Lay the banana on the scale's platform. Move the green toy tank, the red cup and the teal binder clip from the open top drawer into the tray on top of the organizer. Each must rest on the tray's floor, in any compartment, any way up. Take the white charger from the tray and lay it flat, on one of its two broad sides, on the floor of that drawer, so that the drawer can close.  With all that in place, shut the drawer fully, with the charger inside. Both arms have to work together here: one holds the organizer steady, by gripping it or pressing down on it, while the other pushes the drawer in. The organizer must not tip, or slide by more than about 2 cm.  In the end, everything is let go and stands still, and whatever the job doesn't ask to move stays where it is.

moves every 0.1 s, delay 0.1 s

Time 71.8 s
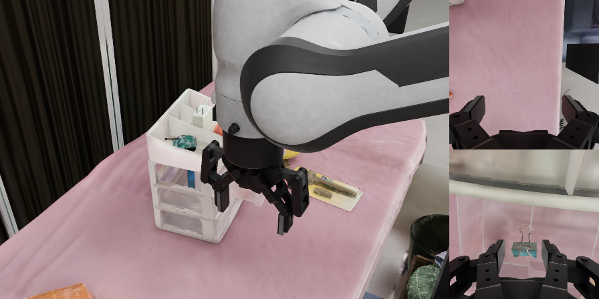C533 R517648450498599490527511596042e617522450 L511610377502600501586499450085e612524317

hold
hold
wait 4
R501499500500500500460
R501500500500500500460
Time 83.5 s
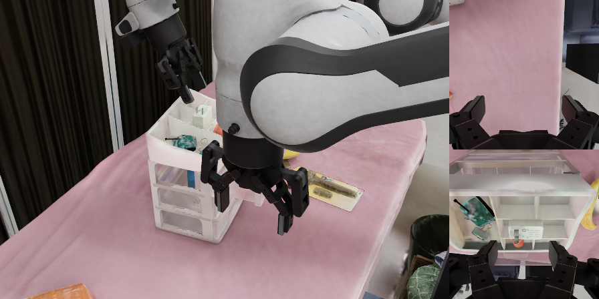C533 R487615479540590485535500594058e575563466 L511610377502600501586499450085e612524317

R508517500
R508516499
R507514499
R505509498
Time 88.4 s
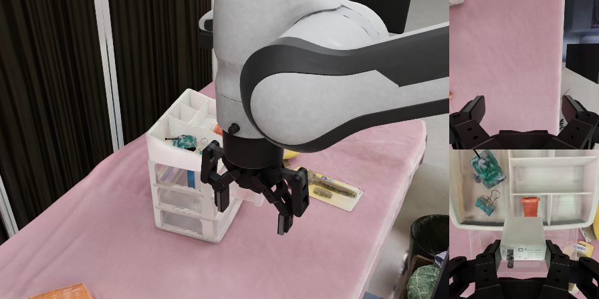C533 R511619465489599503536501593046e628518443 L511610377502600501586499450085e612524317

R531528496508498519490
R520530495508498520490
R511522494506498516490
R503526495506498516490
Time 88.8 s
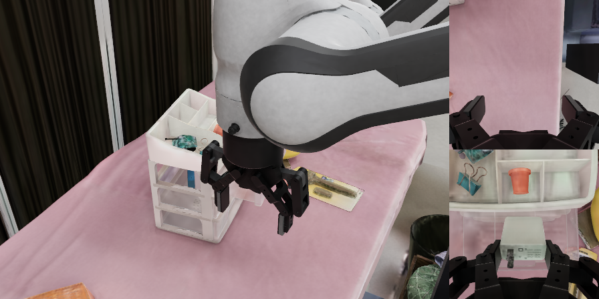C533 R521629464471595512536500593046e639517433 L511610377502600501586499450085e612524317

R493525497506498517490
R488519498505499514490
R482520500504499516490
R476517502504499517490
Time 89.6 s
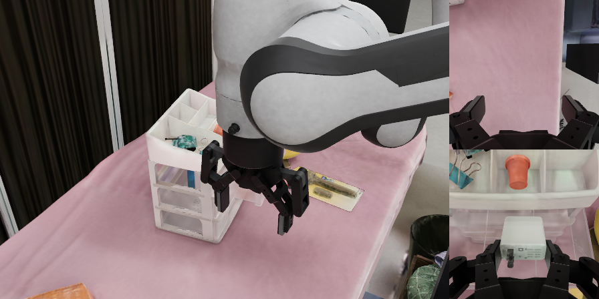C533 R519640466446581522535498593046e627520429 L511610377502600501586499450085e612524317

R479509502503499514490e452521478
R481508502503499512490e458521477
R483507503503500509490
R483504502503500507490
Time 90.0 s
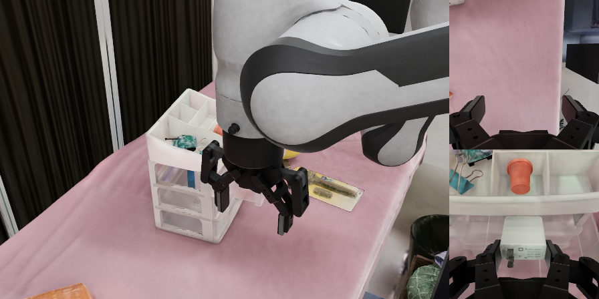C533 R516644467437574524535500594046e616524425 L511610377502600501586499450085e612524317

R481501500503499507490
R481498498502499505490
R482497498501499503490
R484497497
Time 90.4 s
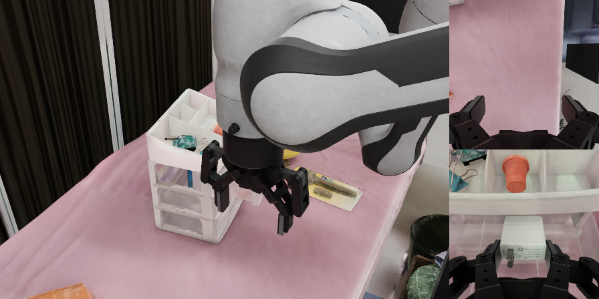C533 R515645468433570526535500594046e610528420 L511610377502600501586499450085e612524317

R486497496
R487497496
R488497496
R489497496
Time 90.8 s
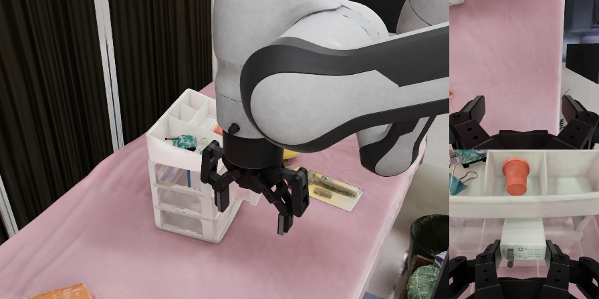C533 R514645468432569526535500594046e608529419 L511610377502600501586499450085e612524317

R491497497
R494497499
R496497501
R498497502
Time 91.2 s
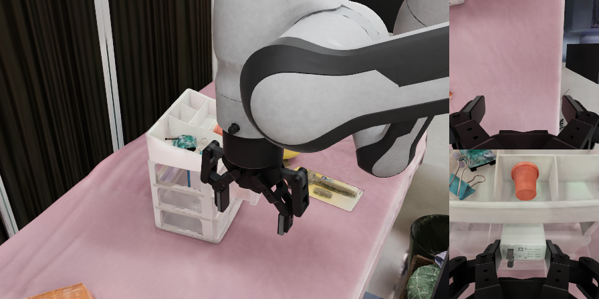C533 R512645466432569525534500594046e608530419 L511610377502600501586499450085e612524317

R500498502
R501498501
R501499501
hold
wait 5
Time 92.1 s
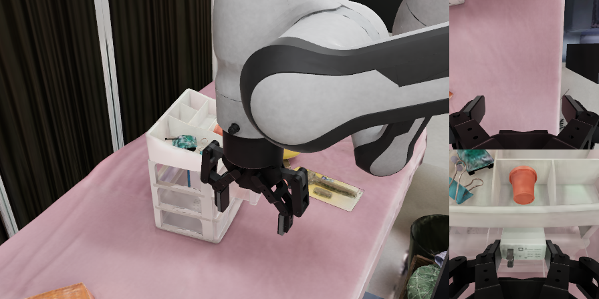C533 R511645467432569525535500594046e608530419 L511610377502600501586499450085e612524317

hold
R501499499
hold
hold
R501500498
R501500498
R501500499
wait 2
R502501499501500500514 L497500507500500500460
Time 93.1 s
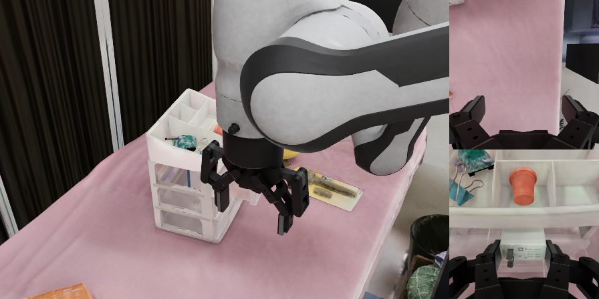C533 R511644467432569525535500594046e608529419 L511610377502600501586499450085e612524317

R502501499501500500512 L495500514500499500460
R503497499501500500512 L490501528500499500460
R504493499501500500506 L485502542500498500462
R506490500 L482503550500497499472
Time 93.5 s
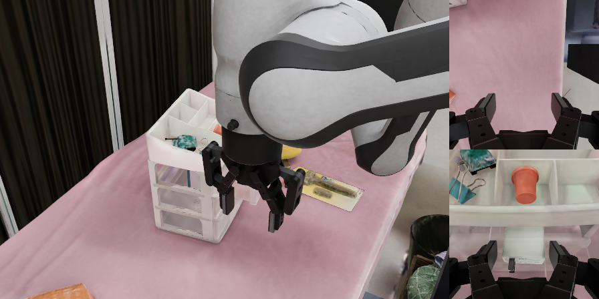C533 R511644466432569525534500594058e609529419 L510610379501600501586500450057e611523318

R509483498 L480504555500497499482
R511476497499500498500 L479505556499496498491
R513471495498500497500e550475522 L478505556500496498500
R511478493497500498500 L482505545500496498500
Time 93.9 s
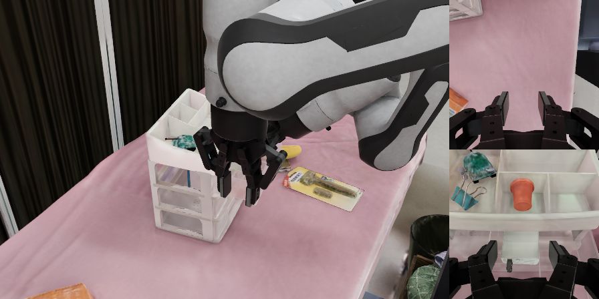C533 R513638467432568527535498594058e615526420 L506609392500600501587501451034e602520324

R516483489495500495460 L482505546500497498500
R520485487495500493460 L482504547500496498500
R523481487496500492460e558487511 L481504552500496499500
R518481487497499494460e550490508 L484504545500497499500
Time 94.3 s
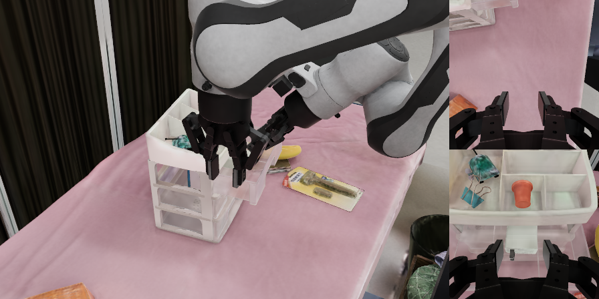C533 R518634465437573524535499594040e628521424 L501610403500600500588500453034e593517331

R522483483497499493464e553493508 L483505547500497499500
R526486481497499493474 L482505548500496499500
R530486480497499493484 L480505552500496499500
R522483486499500497493 L483505544500497499500
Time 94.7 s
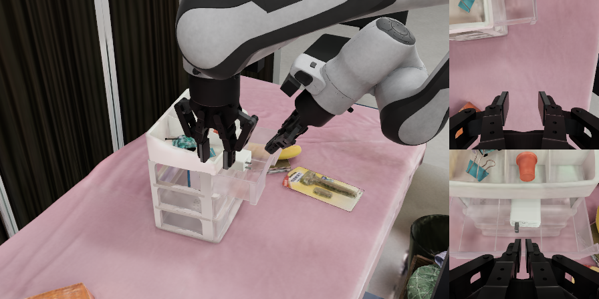C533 R527636460446582519534500594004e640518429 L498610415500600501589500455034e585517337

R515486490500500499500 L482506545500497499500
R509492494500501500500 L481507547499497500500
R507499496500501499500 L479506551499496500500
R502497498 L482506543499497500500
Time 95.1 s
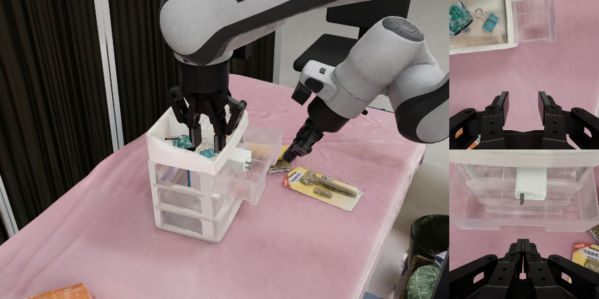C533 R534639456453587517532499595001e647518430 L494610426501600502590500457034e576517344

R496496499499502502499e500500502 L481506544498497500500
R491495500499502504499e495499503 L480506545498497500500
R488497500499502504499 L479506549498497500500
R486495501499503505499 L483506541497497500500
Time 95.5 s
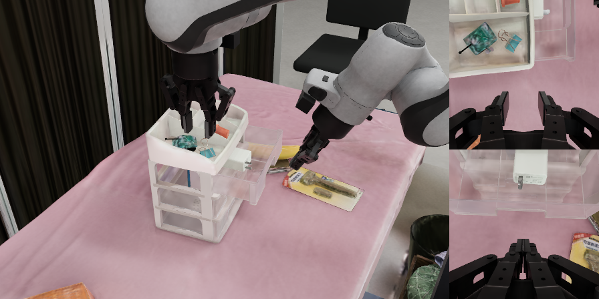C533 R538643455457589517532497595001e647517431 L489610438500600503591501459034e568519350

R485490502499503506499 L483507542497497499500
R483486501499503507499 L483506543497497499500
R482483500499502507499 L481505548497497499500
R481482501499502507499 L484506540497497499500
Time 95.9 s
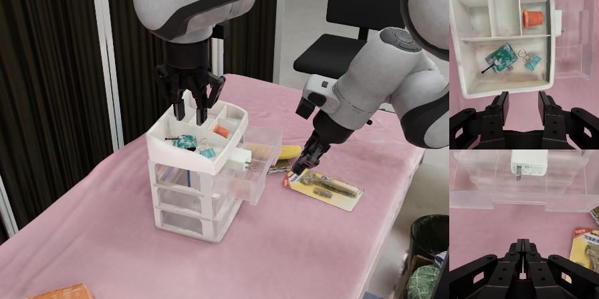C533 R539645455459590517532497595001e644517431 L485610449500600503592501461034e561523357

R481482501500502507499 L483507542497497499500
R484484501500502506499 L482507544497497499500
R489489502500502504499 L480507549497497500500
R495494501 L484507542497497500500
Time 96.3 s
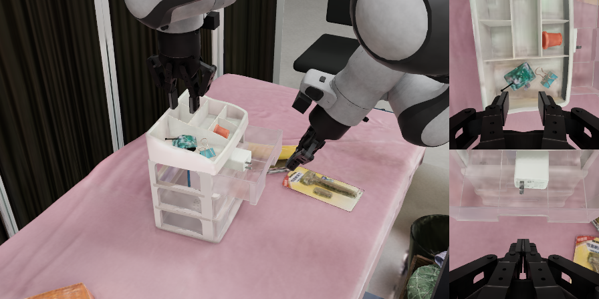C533 R535642455455588516533500594001e644517431 L481610460500600503593501462034e554528364

R499497500 L483509544497497500500
L482511545497497499500
L482511545497497500500
R502500501 L483519540497497500500
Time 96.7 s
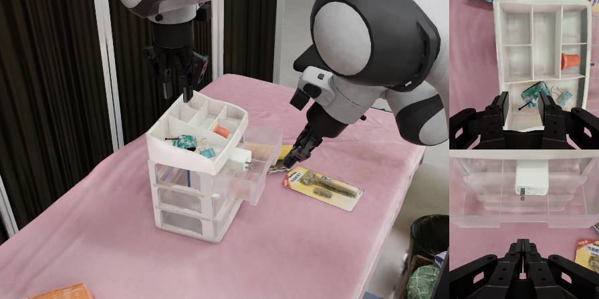C533 R534641455454587517534500594001e644517431 L477611471500600503593501464034e547535372

R502499501 L486525532497497500500
R502499501 L489525523497497500500
R502500501 L492525515497498500500
R502500501 L494522509497498500500
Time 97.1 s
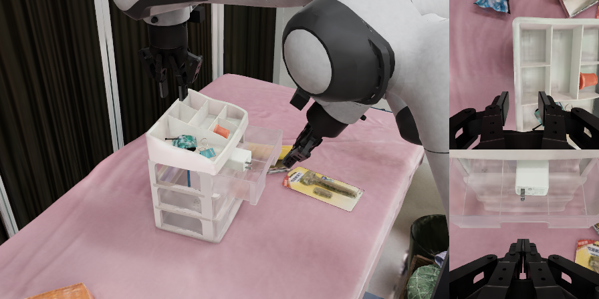C533 R534641455454587517534500594001e644517431 L474616479501600502594500465034e542542379

R502501501 L496520506497498501500
R502501500 L497518505497498501500
R502501500 L498517505498499502500
R502501500 L498515505
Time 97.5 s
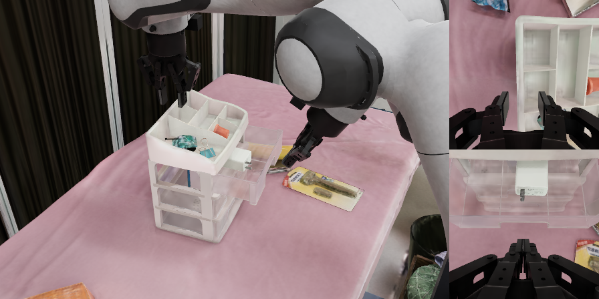C533 R534641455454587517534500594001e644517431 L474620480502600501594499465034e541545380

L497515505
L497516505
L497517505
L498515504
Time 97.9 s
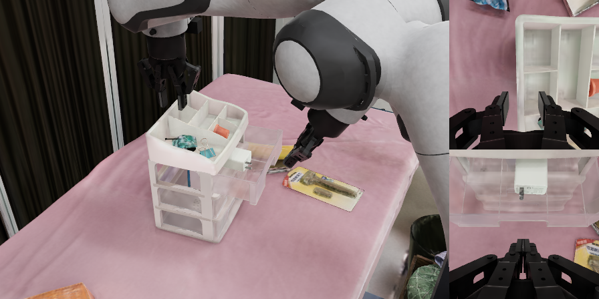C533 R534641455454587517534500594001e645517431 L473621480502600501594498465034e541545381

L498513504
L499511504499499502500
L499510503499499502500
L499510503499499502500
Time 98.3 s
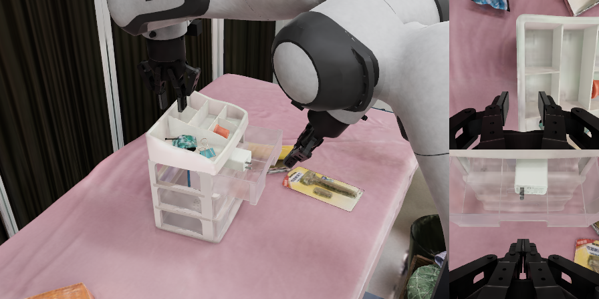C533 R534641455454587517534500594001e645517431 L473623480502600501594498465034e540546381

L499509503
L500507502
L500504501
hold
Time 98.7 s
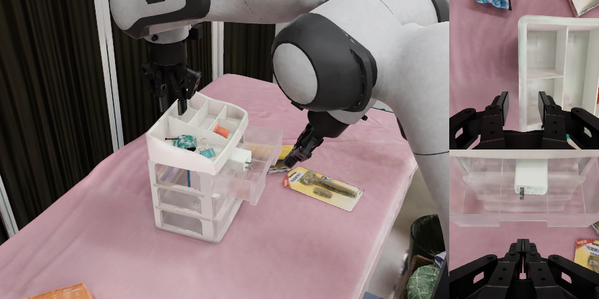C533 R534641455454587517534500594001e645517431 L473625481501600500594499466034e540547382

L499499499
L499498499
L500498499
L500498500
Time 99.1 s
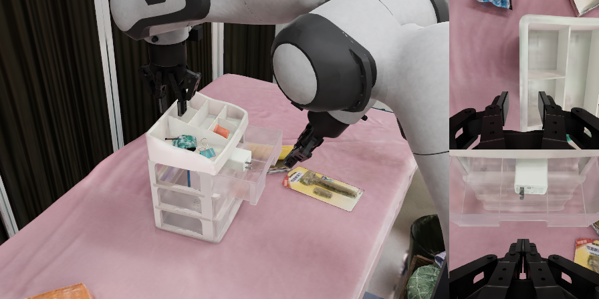C533 R534641455454587517534500594001e645517431 L473625481500600500594500466034e540547382

L500498500
L500498500
L500498500
L500498500
L500498500
L500498500
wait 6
L501500499499500500466
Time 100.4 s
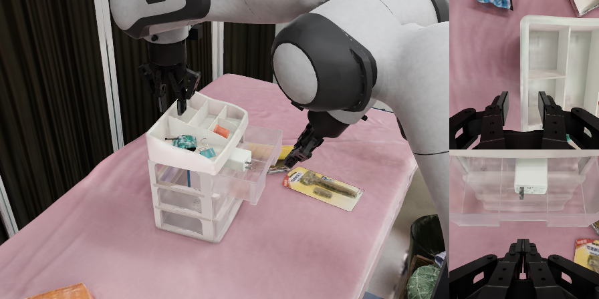C533 R534641455454587517534500594001e645517431 L473625481500600500594500466034e540547382

L501500499499500500466
L501500499499500500470
L501500499499500500479
L501500499499500500488
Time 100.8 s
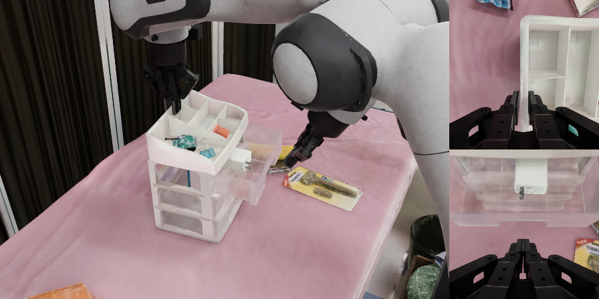C533 R534641455454587517534500594001e645517431 L473625481500600500594500466009e540547382

L500500499500500500493
L500500499500500500493
L500500499500500500493
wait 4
R495500502
R490500504
R483500507
R477501509
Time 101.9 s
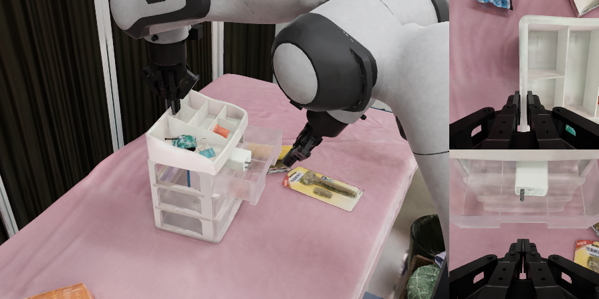C533 R533640456454587518534499594001e644517430 L473625481500600500594500466007e540547382

R469504511
R463506512
R458507513
R458507512497499500499
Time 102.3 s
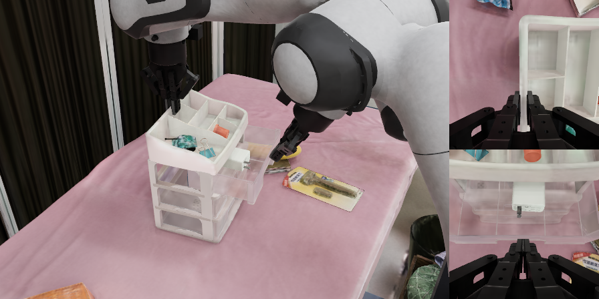C533 R526639459454586520534497594001e638518430 L473625481500600500594500466007e540547382

R464506509496499500499
R469505507495500500499
R473504505495500500499
R476503504496500501499
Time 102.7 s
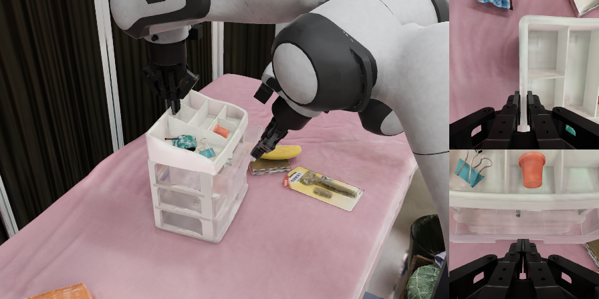C533 R517640463454587520534496594001e629518435 L473625481500600500594500466007e540547382

R479502503496500501499
R483500503496500501499
R486499502496499501499
R487497501497499501499
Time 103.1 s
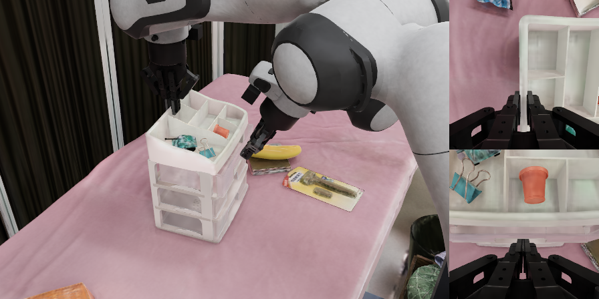C533 R512641464454587520535497594001e624519439 L473625481500600500594500466007e540547382

R488497501497499501499
R488497502
R491497502
R495497503
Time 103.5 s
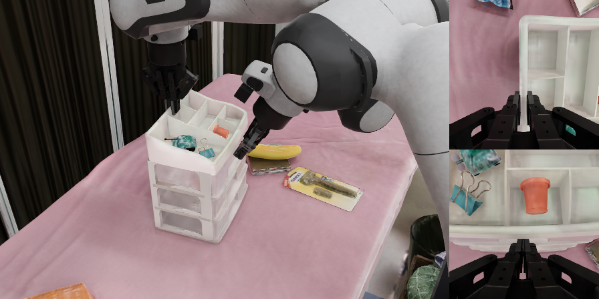C533 R509641464454587518536499593001e622520440 L473625481500600500594500466007e540547382

R497497503
R498497503 L502500501
R498496503 L502500501
R498496503 L502500501
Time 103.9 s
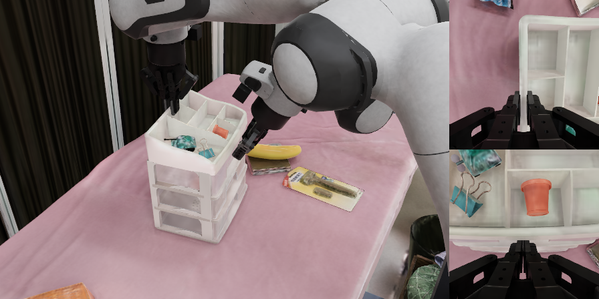C533 R508642464454587518535500594001e621520440 L472625481500600500594500467007e540547382

R498496503 L502500501
R498496503 L502500501
R498496503 L502500501
R505496501 L502500501500500500523
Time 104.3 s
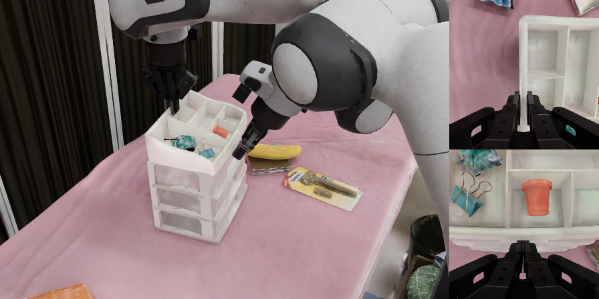C533 R508642464454587518534499594001e621520440 L472625481500600500594500467007e540547382

R509496499 L502500501500500500523
R512497497 L502500501500500500522
R516501494498501500540 L500500501500500500513
R519504490497501499540 L497501501
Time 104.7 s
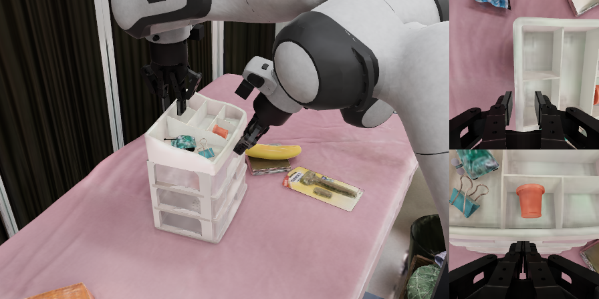C533 R509639466453586520534497594003e623519441 L474625481500600500594500466028e541546382

R521503488496500499540 L497501501
R530500486497500499540 L497502501
R539494488498499500540 L497491501
R548488491500499500540e553494474 L497481501
